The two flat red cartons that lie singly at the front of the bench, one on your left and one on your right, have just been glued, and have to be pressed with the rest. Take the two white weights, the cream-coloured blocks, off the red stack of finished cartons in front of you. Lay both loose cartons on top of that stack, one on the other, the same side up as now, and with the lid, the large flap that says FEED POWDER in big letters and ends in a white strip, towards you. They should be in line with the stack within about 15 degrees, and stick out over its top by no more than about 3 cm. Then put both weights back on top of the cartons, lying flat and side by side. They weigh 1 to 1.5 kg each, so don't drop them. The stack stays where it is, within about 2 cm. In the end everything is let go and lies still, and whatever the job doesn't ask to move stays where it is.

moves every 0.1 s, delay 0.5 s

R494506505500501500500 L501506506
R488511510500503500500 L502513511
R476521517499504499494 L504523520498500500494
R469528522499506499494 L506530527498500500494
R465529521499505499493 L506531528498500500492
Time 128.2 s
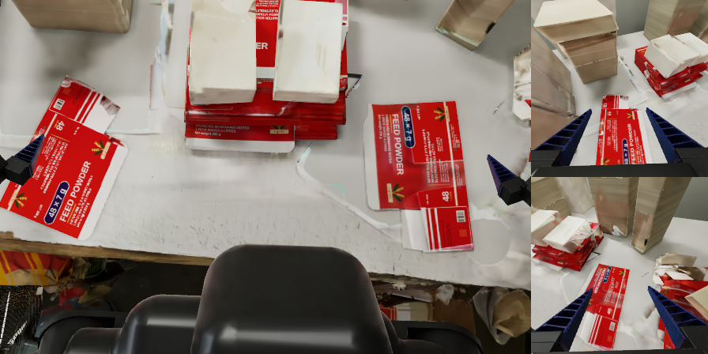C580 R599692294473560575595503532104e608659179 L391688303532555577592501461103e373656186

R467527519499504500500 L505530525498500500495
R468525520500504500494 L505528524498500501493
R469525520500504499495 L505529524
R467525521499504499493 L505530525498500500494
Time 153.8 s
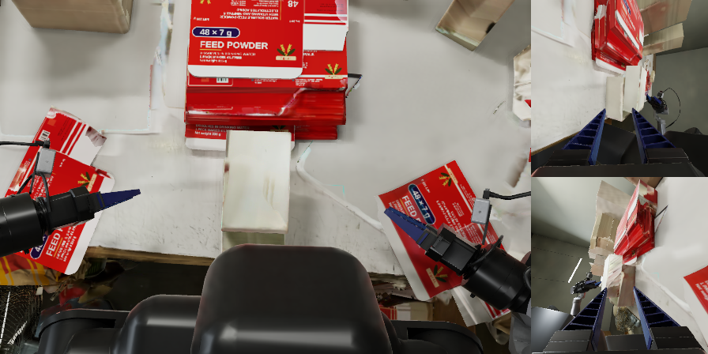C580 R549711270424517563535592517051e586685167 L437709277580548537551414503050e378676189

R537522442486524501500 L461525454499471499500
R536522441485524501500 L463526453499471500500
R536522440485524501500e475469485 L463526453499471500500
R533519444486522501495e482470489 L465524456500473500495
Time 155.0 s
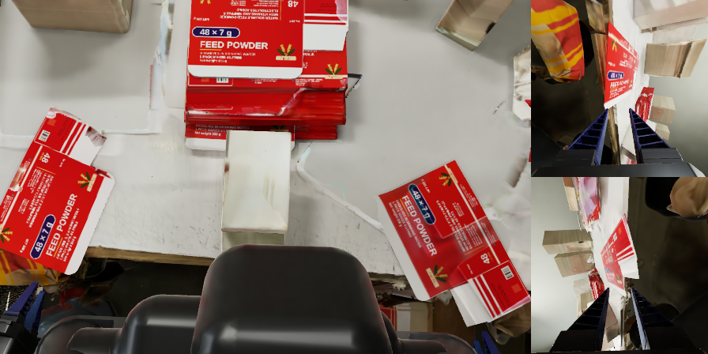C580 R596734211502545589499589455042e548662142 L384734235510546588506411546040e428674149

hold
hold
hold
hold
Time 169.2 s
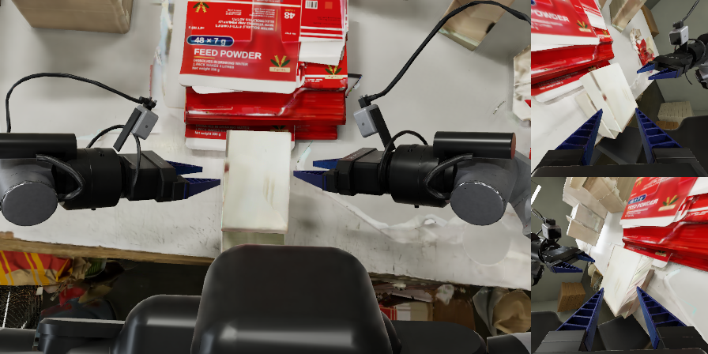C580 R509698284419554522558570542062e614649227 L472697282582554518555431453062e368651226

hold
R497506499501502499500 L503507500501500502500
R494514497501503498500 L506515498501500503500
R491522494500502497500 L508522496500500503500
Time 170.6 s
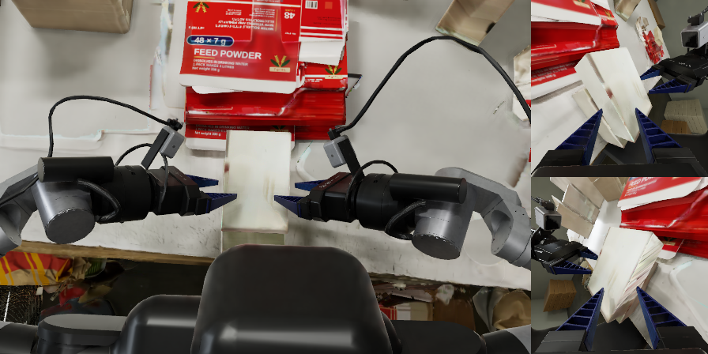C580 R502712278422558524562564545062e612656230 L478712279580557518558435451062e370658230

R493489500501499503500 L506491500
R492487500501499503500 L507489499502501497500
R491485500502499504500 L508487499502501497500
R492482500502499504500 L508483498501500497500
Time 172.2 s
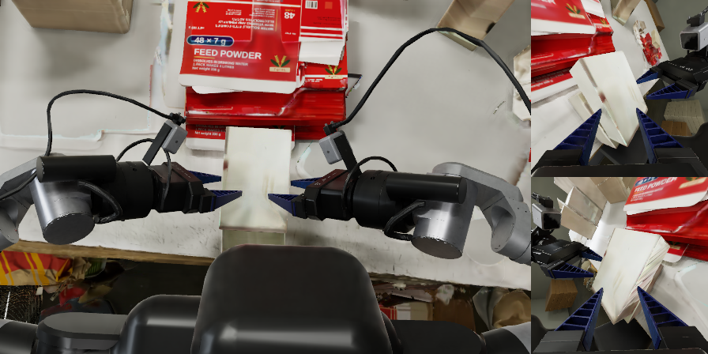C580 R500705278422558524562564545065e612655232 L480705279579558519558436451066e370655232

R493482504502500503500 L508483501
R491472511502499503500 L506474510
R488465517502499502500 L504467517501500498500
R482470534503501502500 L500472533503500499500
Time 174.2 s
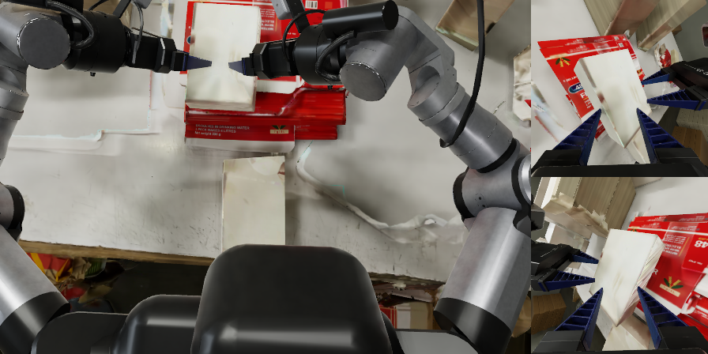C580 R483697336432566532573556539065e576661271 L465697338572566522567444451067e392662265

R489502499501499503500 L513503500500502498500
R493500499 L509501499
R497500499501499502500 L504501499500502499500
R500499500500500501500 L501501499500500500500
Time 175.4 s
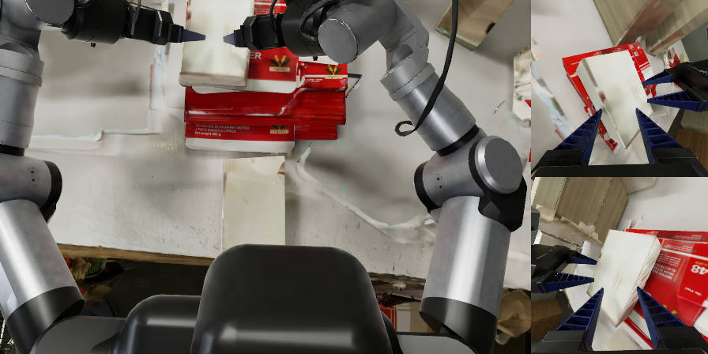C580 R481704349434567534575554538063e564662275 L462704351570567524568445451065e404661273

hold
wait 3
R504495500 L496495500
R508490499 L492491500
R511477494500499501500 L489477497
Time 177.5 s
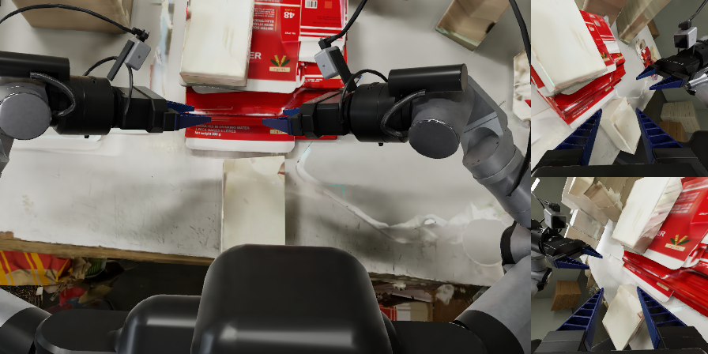C580 R498698305418554521557568547063e599671248 L468698307583553517554432450065e377666242

R506511474 L502512472
R503503490 L501505489
R501501497 L501502497
R500499502
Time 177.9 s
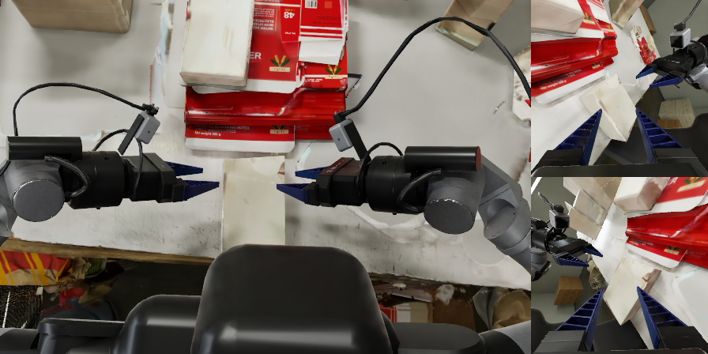C580 R503709280417553520555569548063e610671226 L471708281584552517552431450065e371667222

hold
hold
hold
hold
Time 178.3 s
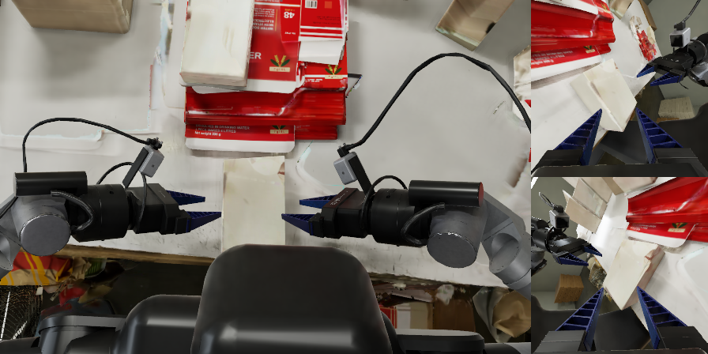C580 R505713270417553519555569547063e612670216 L471713271584552516552431450065e370666213

hold
R497508500501500499500 L503506498500499502500
R493517498501501497500 L507513496500498503500
R491525495 L509521494500498503500
R490528493500500498500 L509527494500498502500
R493532496 L507528496
R495530497 L505528498
R495521498 L504521501
R493513498 L507512500
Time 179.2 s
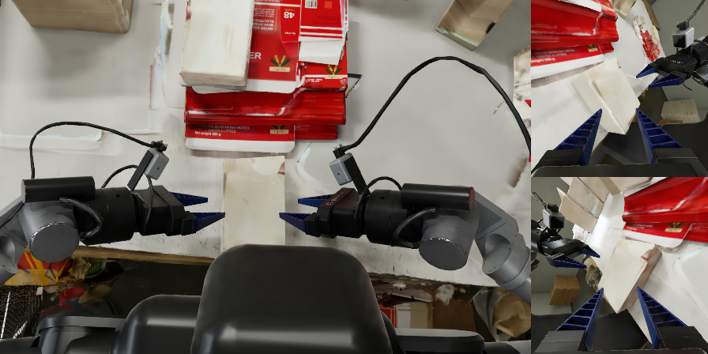C580 R504717271419555521557567548063e611673216 L472717271582554519556433451065e370667214

R493501498 L507500501
R495494498 L505493500
R494490498499499501500 L504491499
R494490499 L504491500
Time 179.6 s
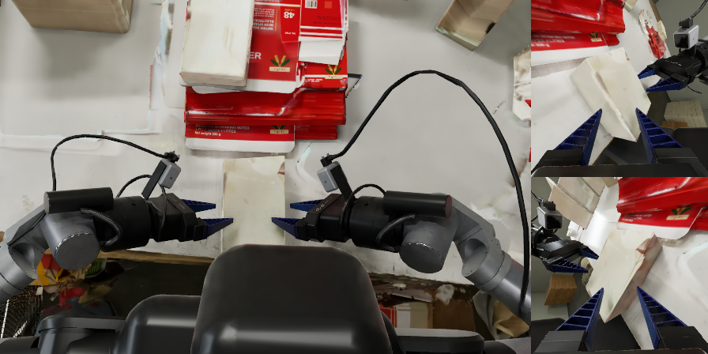C580 R501729270420556521558565549063e607680216 L475727270581555520557434452065e372673214

R495491499500499502500 L505491500501501499500
R493488498501499503500e498504498 L506489500501501498500
R491486498501500504500e498505498 L507488500501501497500
R489484497501500505500 L508486499501501497500
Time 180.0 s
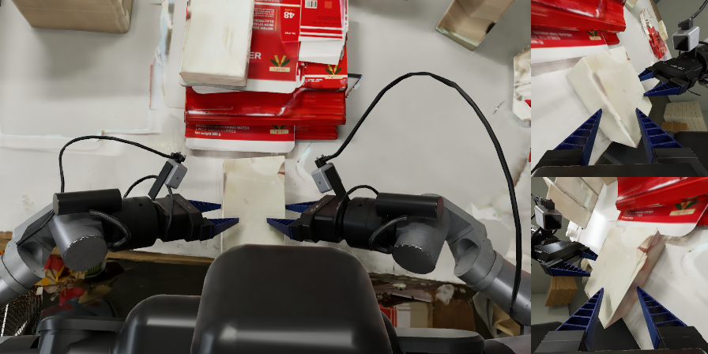C580 R498729270420556521558566547063e606683217 L477728270581555520557433453065e373676215

R490480497501499504500 L507482499501500497500
R491475497500499504500 L507478499501501497500
R491479497501499504500 L507482498501501497500
R491486496501499504500 L507488498501501497500
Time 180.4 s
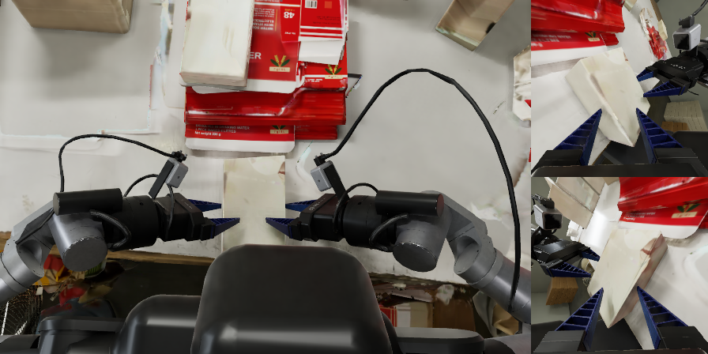C580 R498728270420556520558566548064e606683217 L478726270581556519558433452066e373675216

R491489496500499504500 L507491498501501497500
R491489496500499504500 L507491498501501497500
R491489496500499504500 L507491498501500497500
R491490496500499504500 L507491498501500497500
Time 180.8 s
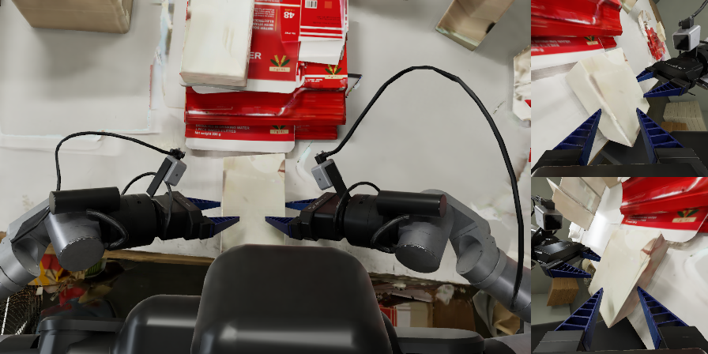C580 R498724270420556521558566547065e606682218 L478723270581556520557433453067e372673216

R491490497501499504500 L508491498501501497500
R491490497500499504500 L508491498501501497500
R491490497500499504500 L508491499501501497500
R491490497500499504500 L507491499501500497500
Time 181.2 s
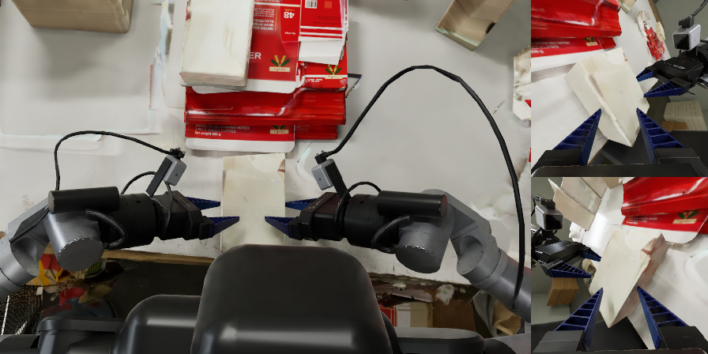C580 R498724270420556521558566547066e606682218 L478723270581556520557434452067e372673216

R493485498500499504500 L509487501501501497500
R495481500500500504500 L512482502501501497500
R501471506501500503500 L517471507501502497500
R504463508501500503500 L521463510501503497500
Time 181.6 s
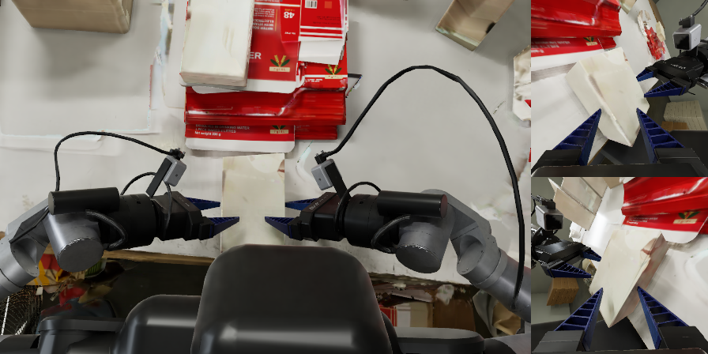C580 R498724270419556521558566548066e606682218 L478723270581556520557434452067e372673216

R507454513502500503500 L523453514502503497500
R509450514501500503500 L525449515502502497500
R509449517502501502500 L526447517503503497500
R510451519 L526447517503503497500
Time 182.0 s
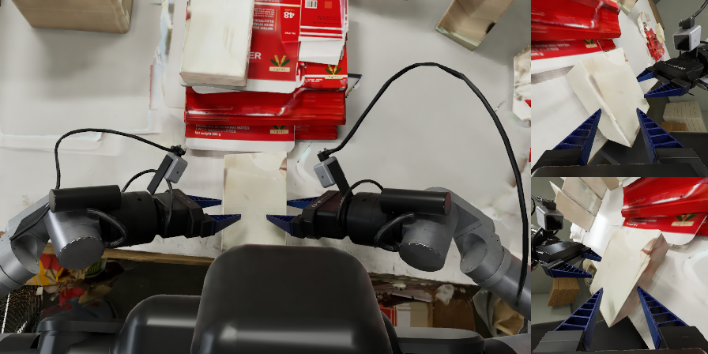C580 R499721271419555521558567547066e607680219 L479720271581556519558433453067e372673219

R508457527502501502500 L525454526502502497500
R506463535502501501500 L524461534502502497500
R502475542501501501500 L521473541502502497500
R499484545501501501500e485506533 L519482544502502498500
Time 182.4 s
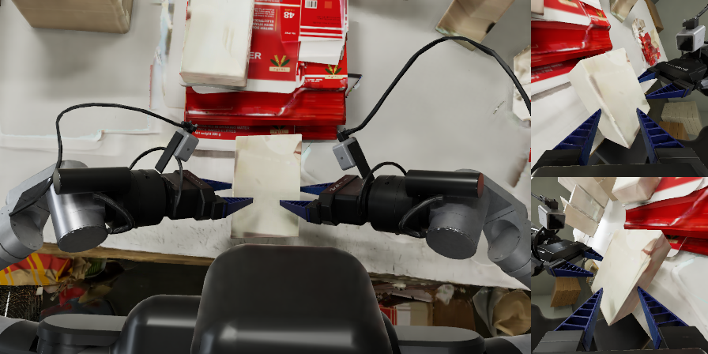C580 R505706276420556522559567546066e611670222 L485706278580557518558434452068e374672232

R496489545501501502500 L517488545501501498500
R495489546502501502500 L518488545501501498500
R495490547501501501500 L518489545501501498500
R494490547501501501500 L519488545501501498500
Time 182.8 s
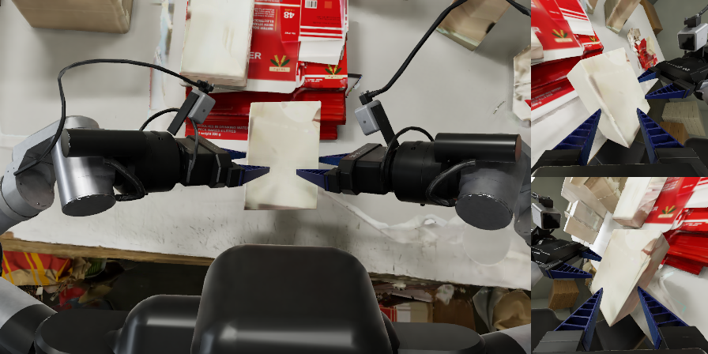C580 R512694289422558525562564545066e611664229 L492693290580558518558435450068e382670250

R493489547501501501500 L519488545500501498500e536498529
R493489546501501501500 L520488545501501498500e539496528
R492489546502501502500 L521488545501501498500
R491489546502500502509 L521487545501501499500
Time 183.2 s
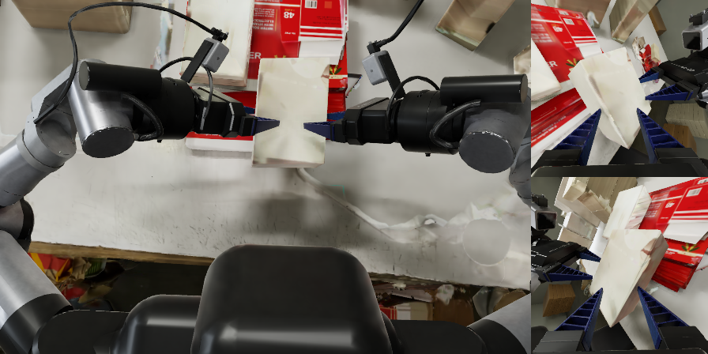C580 R515693308425560527565562543066e605666242 L496692309578560519560438450068e392670262

R490491541501500502500 L521490540
R489492537501500502500 L521492536501501498500
R488499522 L518498520501501497500
R486503509501498503500 L516502507501502496500
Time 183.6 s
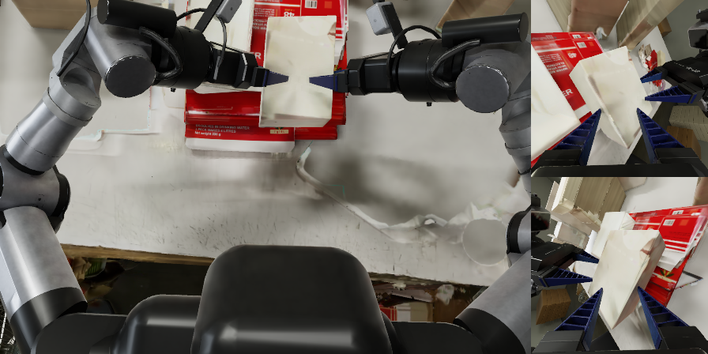C580 R518693328428563530569560541066e597665254 L500692329576562520562440450068e406668272

R486504501501498503500 L514503500500502496500
R488501499501498503500 L512501498500501497500
R492500498500499502500 L508499497
R496501499 L504500497500501499500
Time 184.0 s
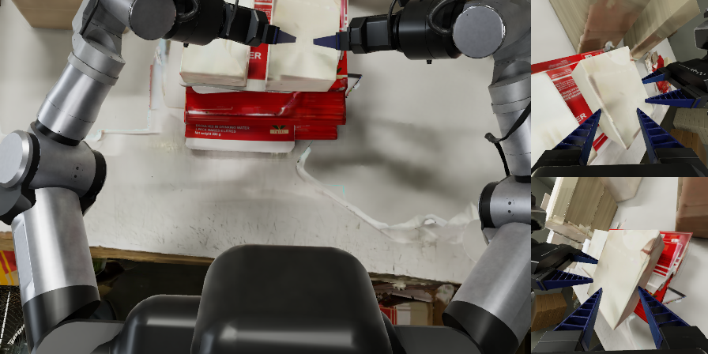C580 R521695344430564532571558540068e587663264 L503694346574564521565442450068e419663279

R499502499500499501500 L500503498
R502503499500500500500 L496506499500500500500
R501502499 L496505499
L497503499
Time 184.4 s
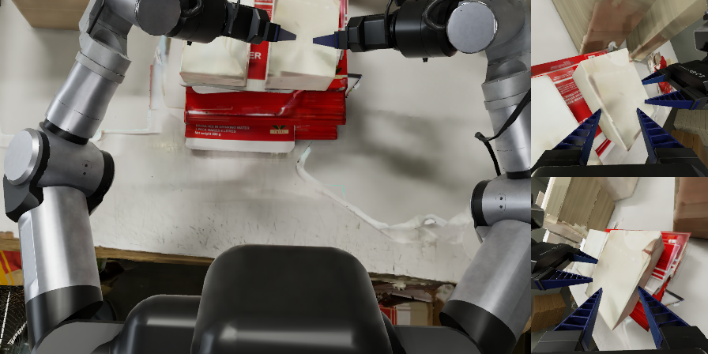C580 R521699346431565532572557539068e585664265 L503698348574564521565442450068e422664279

hold
hold
L498501500
L498501500
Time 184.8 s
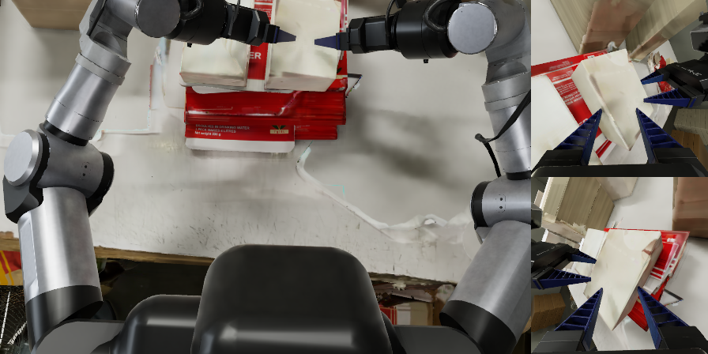C580 R522700346431565532572557540066e585664265 L503699348574564521564442450065e421665279

R500501499499500500514
R500500500
R500500500500500500494
R499499500500500500487
R499500500500500500492
hold
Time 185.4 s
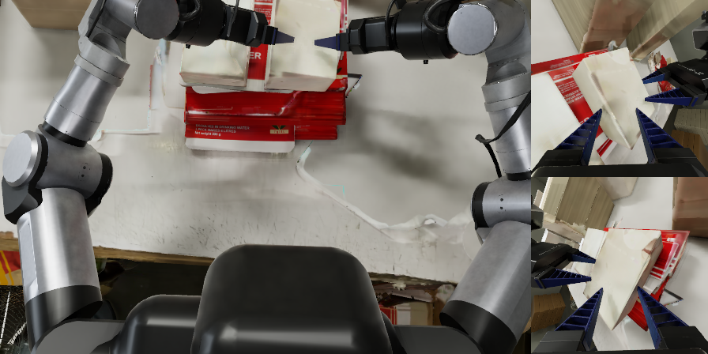C580 R522701346431565532572557539068e586664265 L502699347574564521564442450065e421665279

hold
R503496500 L497496500
R507492500 L493492500
R511478500 L490479500
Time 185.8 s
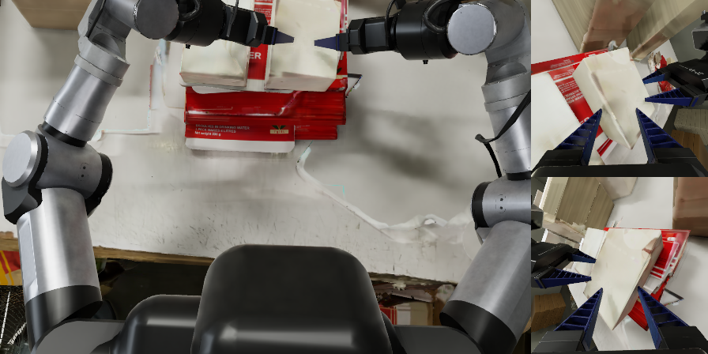C580 R521701346431565532572558539066e586664265 L502699347574564521564442450065e420665279

R511467499 L491466500
R519459486 L483458486
R527458472 L475458471
R530464465 L471465464
R527471464 L474470462
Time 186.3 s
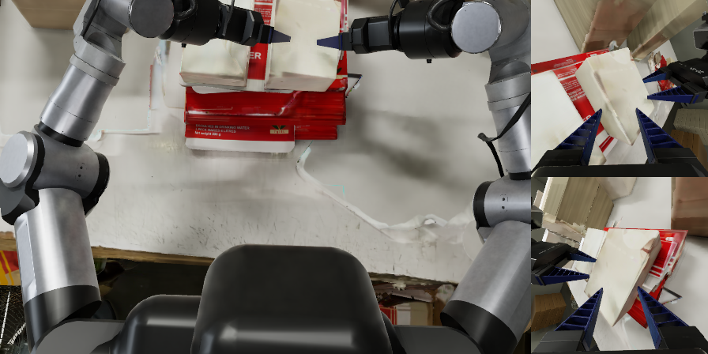C580 R523700345431565531572558539066e586663265 L501698347574564521564442450065e420665279

R520482473 L481481473
R512488483 L489488483
R505495492 L496495492
R502498497 L498497498
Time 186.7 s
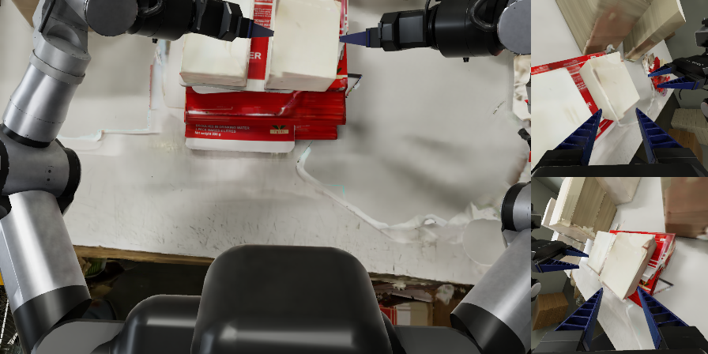C580 R531683338431565532572558539066e594657260 L492682340574564521565441451065e410659276

L500500499
hold
hold
hold
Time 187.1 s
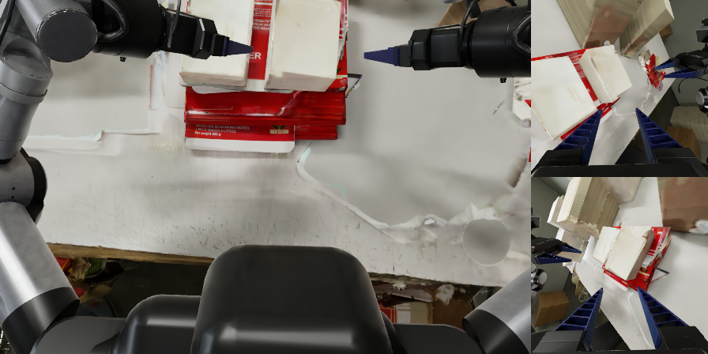C580 R538676328431565532572558539066e601653252 L484675331574564521564442450065e400657272

hold
hold
hold
hold
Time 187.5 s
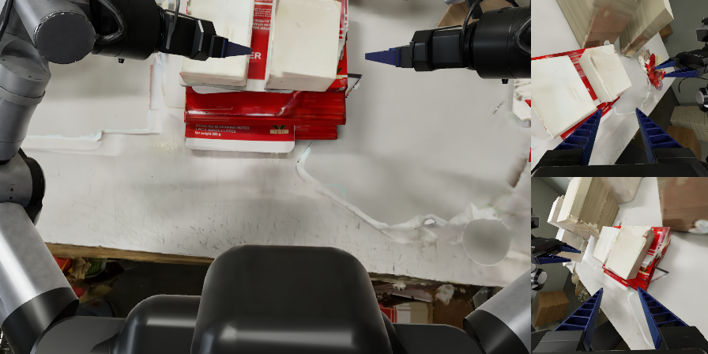C580 R538676328431565532572558539066e602653252 L484674330574564521564442450065e399657271

hold
hold
hold
hold
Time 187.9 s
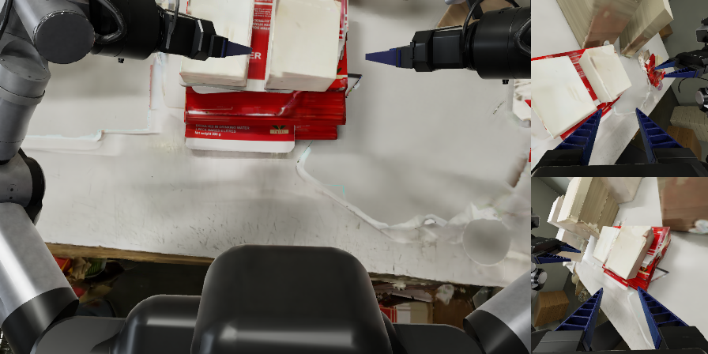C580 R538676328431565532572558539066e602653252 L484674330574564521564442450065e399657271

hold
hold
hold
hold
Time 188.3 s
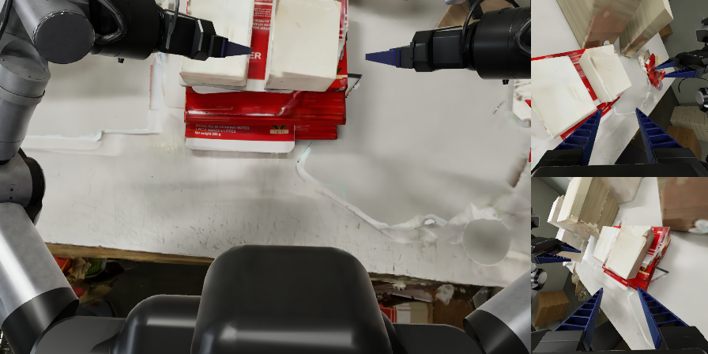C580 R538676328431565532572558539066e602653252 L484674330574564521564442450065e399657271

done
